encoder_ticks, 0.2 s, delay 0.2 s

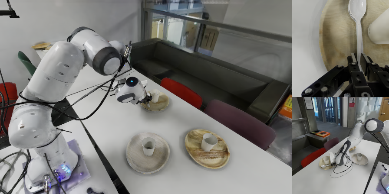R joints -9 41 24 -127 22 198 107, 627 134 34, 49 20 -85, 75 -59 29, 14. Camera 100 -523 765, 48 61 -63, 80 -60 3
1941,2511,2325,603,2295,4303,3261,14

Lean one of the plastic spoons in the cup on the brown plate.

1948,2534,2314,613,2286,4326,3244,13
